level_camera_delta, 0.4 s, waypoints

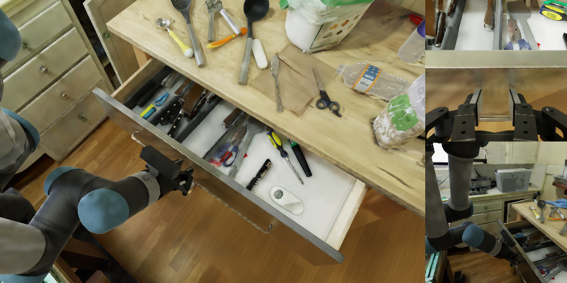R -76 686 270, 42 70 57, 81 0 -59, 29. Camera 612, 0 89 45, 100 -1 0

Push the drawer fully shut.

R521504532506499496499
